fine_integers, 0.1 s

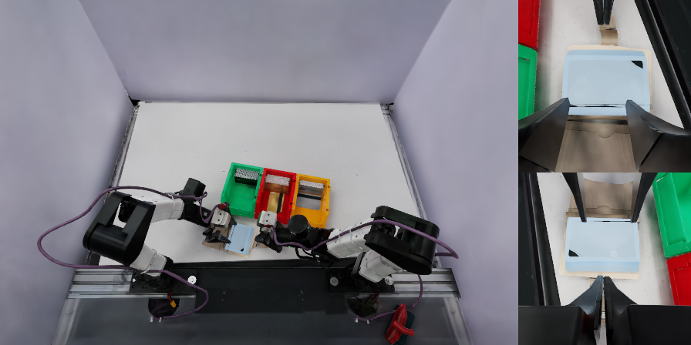R 126 14 50, 22 89 -40, 97 -24 0, 0. L 155 105 31, -21 -87 -45, -97 24 -1, 60. Camera -169 17 957, 52 -1 -86, 0 -100 1
12626,1449,5011,-17217,-13410,-11229,0,15537,10496,3150,13196,-16911,8249,5992

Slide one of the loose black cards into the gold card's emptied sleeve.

12640,1538,5226,-17154,-13412,-11326,0,15077,10773,3437,13293,-16889,8004,5948
